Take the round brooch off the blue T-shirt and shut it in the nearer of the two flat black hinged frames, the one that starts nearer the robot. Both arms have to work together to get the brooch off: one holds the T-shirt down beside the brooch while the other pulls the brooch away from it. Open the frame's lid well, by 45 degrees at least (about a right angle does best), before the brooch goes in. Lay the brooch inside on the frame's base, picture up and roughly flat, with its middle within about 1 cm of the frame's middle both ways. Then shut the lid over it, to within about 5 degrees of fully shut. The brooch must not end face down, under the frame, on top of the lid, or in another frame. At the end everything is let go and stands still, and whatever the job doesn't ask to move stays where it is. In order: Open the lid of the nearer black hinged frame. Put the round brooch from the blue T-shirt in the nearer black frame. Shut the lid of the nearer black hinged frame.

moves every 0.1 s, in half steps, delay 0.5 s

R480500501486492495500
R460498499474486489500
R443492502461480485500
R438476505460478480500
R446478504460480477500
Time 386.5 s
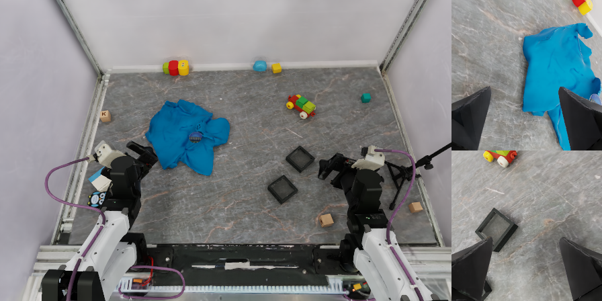C560 R576713357502533594593535486086 L424710364476539589574448543086

R451490497457480475500
R451498493455480474500
R451498493457480475500
R449498493458478473500
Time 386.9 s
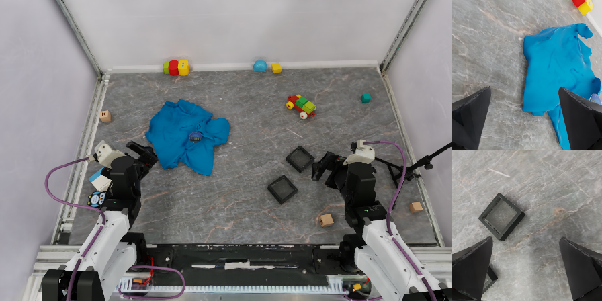C560 R569714356494546588594531490086 L424710364476539589574448543086

R450496495459478474500
R449498493458476476500
R450500492457476475500
R451502490457476475500
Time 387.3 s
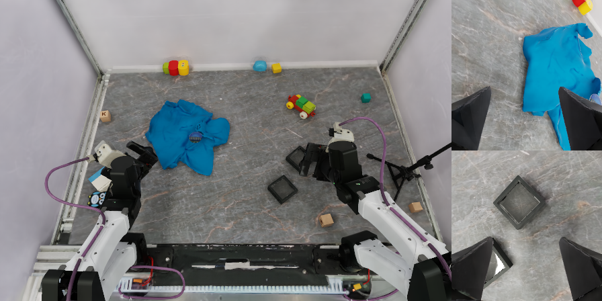C560 R559714357489566574598521496086 L424710364476539589574448543086

R453502487460476477500
R464500485468478483500
R474502482473482486500
R480502484480484491500
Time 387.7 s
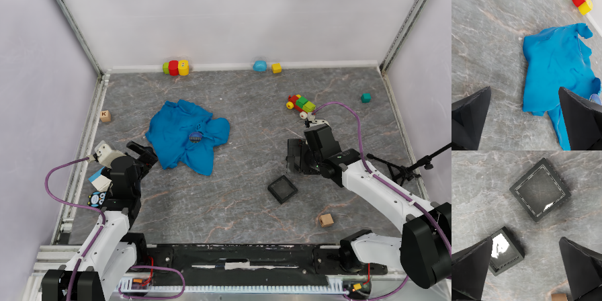C560 R550716357489582556599511504086 L424710364476539589574448543086

R479500488484486491500
R480500491486486493500
R479498495487486494500
R478496497489486495500
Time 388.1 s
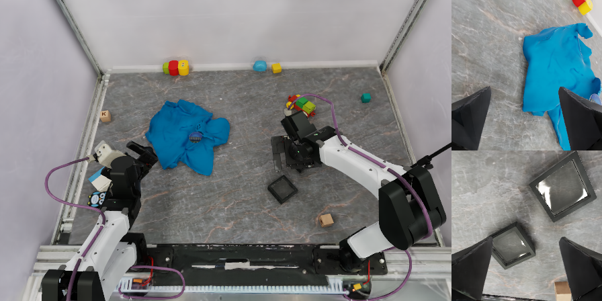C560 R543718357492592538599503511086 L424710364476539589574448543086

R480498498489486495500
R482496495492488494500
R486492495495490497500
R491488496497492498500
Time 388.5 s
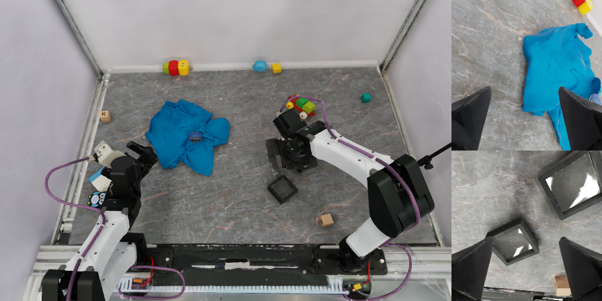C560 R540721356495596529599501515086 L424710364476539589574448543086

R492484497498492499500
R493484500500494500500
R493484500501494498500
R494486501501494498500
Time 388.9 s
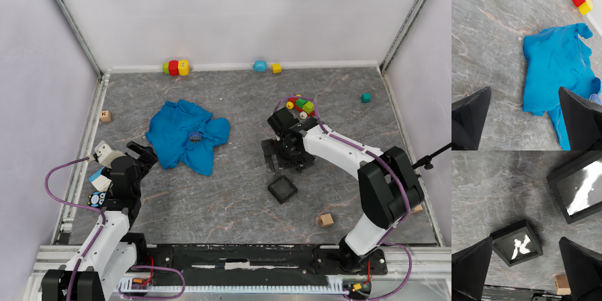C560 R538723356496597524598500518086 L424710364476539589574448543086

R496492499
hold
hold
hold
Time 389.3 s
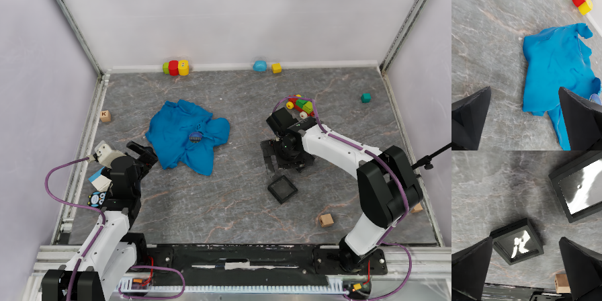C560 R538722355496597523598500519086 L424710364476539589574448543086

hold
hold
R501498496507516497500
R498494489511530495500
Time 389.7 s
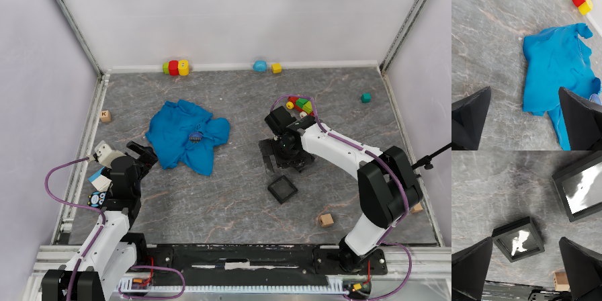C560 R537721355495597523598500522086 L424710364476539589574448543086

R499492484516544494500
R502490480519554494500
R510488478522560493500
R514486476522564493500
R517488475523564492500
R520488475523566492500
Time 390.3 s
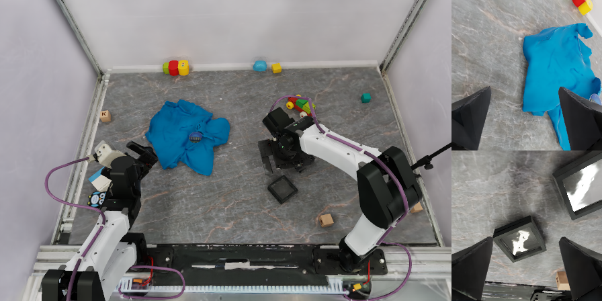C560 R536721355498597525598498518086 L424710364476539589574448543086

R523488474523566492500
R524488476524566490500
R526486477524566490500
R525484478526566491500
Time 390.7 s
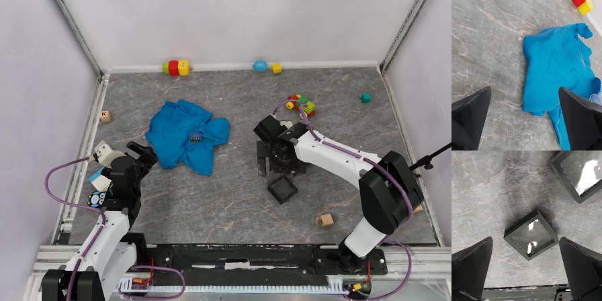C560 R533719352506594532600495497086 L424710364476539589574448543086

R523484482527566489500
R519482487527566489500
R518486488528566488500
R522492486526566487500
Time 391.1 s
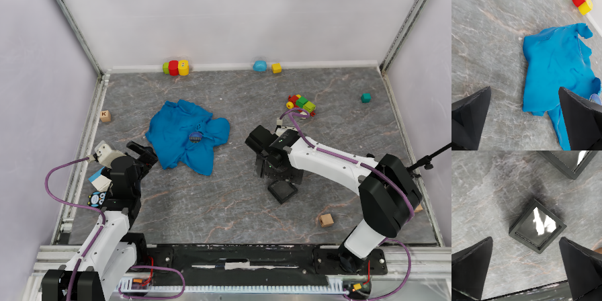C560 R533718348518591537596492472086 L424710364476539589574448543086

R526500484526564487500
R527506485526564487500
R528512491521548488500
R527512497518534488500
